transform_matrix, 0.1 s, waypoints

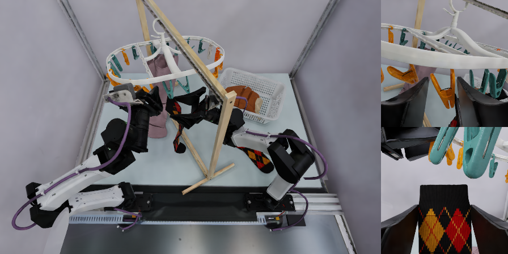R 255 83 370, 8 87 49, 100 -9 0, 74. L 248 160 468, 98 -2 21, -8 -95 30, 41. Camera -185 19 967, 51 2 -86, 1 -100 -2
right matrix: -0.044 0.996 0.078 0.255 -0.491 -0.090 0.867 0.083 0.870 0.000 0.493 0.370; gripper: 0.074
left matrix: -0.196 -0.080 0.977 0.248 0.307 -0.952 -0.016 0.160 0.931 0.297 0.211 0.468; gripper: 0.041

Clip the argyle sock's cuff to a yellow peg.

right matrix: -0.016 0.996 0.083 0.254 -0.500 -0.080 0.863 0.086 0.866 -0.027 0.499 0.374; gripper: 0.033
left matrix: -0.196 -0.107 0.975 0.248 0.331 -0.943 -0.037 0.155 0.923 0.315 0.220 0.477; gripper: 0.018
